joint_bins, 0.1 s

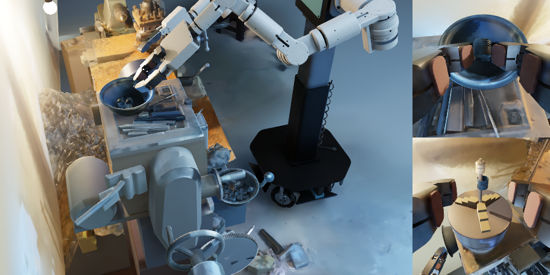R joints 139 -75 28 85 6 -45 -31, 817 -113 1002, 82 40 -40, -46 4 -89, 101. L joints -160 -90 122 -64 -14 82 -25, 932 337 1190, 73 -4 -68, -8 -100 -3, 27. Torso joints 331. Base. Head 0 35. Camera 1120 1808 2258, -22 -71 -67, -96 29 0

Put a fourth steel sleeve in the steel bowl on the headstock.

128 128 128 128 128 128 128 254 128 123 127 146 134 111 126 68 128 128 128 128 128 128
